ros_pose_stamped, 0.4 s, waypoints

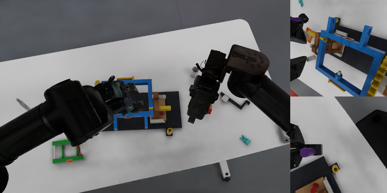R 438 -263 127, -17 5 -98, 54 84 -5, 7. L 480 -71 245, 26 -47 -85, 96 23 17, 26. Camera 149 -28 1099, 36 -7 -93, -18 -98 0
right_pose: {position: {x: 0.4384, y: -0.2631, z: 0.1274}, orientation: {x: -0.283, y: -0.955, z: -0.002, w: 0.089}}
right_gripper: {position: 0.0068}
left_pose: {position: {x: 0.4796, y: -0.0706, z: 0.2446}, orientation: {x: 0.611, y: 0.741, z: -0.101, w: 0.258}}
left_gripper: {position: 0.0264}

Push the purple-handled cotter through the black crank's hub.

right_pose: {position: {x: 0.4875, y: -0.2526, z: 0.1821}, orientation: {x: -0.485, y: -0.871, z: 0.002, w: 0.078}}
right_gripper: {position: 0.0000}
left_pose: {position: {x: 0.4813, y: -0.1143, z: 0.2641}, orientation: {x: 0.479, y: 0.748, z: -0.224, w: 0.401}}
left_gripper: {position: 0.0276}
